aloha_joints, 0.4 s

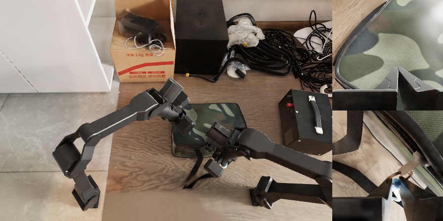R joints 54 67 50 -61 6 3, 141 -171 108, 20 10 -98, 75 -65 9, 6. L joints -49 100 85 -38 10 1, 279 -34 181, 25 -57 -79, -82 -55 13, 0. Camera -127 41 881, 53 -1 -85, -1 -100 0
[-0.853, 1.746, 1.491, -0.669, 0.181, 0.020, 0.00, 0.935, 1.170, 0.867, -1.072, 0.099, 0.059, 0.06]

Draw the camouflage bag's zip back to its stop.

[-0.854, 1.762, 1.488, -0.683, 0.177, 0.019, 0.00, 0.959, 1.167, 0.866, -1.059, 0.106, 0.079, 0.25]
